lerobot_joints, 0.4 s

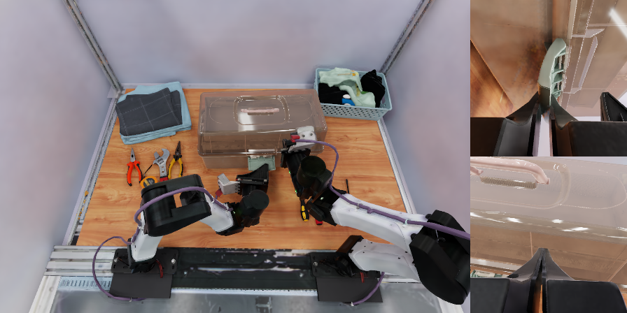R joints 43 68 26 40 32 -2, 325 -124 196, 98 19 -5, 19 -98 4, 0. L joints -70 117 44 60 -65 -101, 283 -63 103, 99 -7 -13, 13 -2 99, 9. Camera -114 12 854, 50 2 -86, 2 -100 -2
{"right_j1.pos": 43.4, "right_j2.pos": 68.3, "right_j3.pos": 25.9, "right_j4.pos": 40.5, "right_j5.pos": 32.0, "right_j6.pos": -1.5, "right_grip.pos": 0, "left_j1.pos": -70.0, "left_j2.pos": 116.9, "left_j3.pos": 44.0, "left_j4.pos": 59.9, "left_j5.pos": -64.8, "left_j6.pos": -101.4, "left_grip.pos": 10}

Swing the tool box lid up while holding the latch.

{"right_j1.pos": 35.2, "right_j2.pos": 70.6, "right_j3.pos": 42.7, "right_j4.pos": 21.6, "right_j5.pos": 24.7, "right_j6.pos": 0.5, "right_grip.pos": 0, "left_j1.pos": -72.2, "left_j2.pos": 119.2, "left_j3.pos": 42.7, "left_j4.pos": 60.3, "left_j5.pos": -65.3, "left_j6.pos": -104.0, "left_grip.pos": 0}
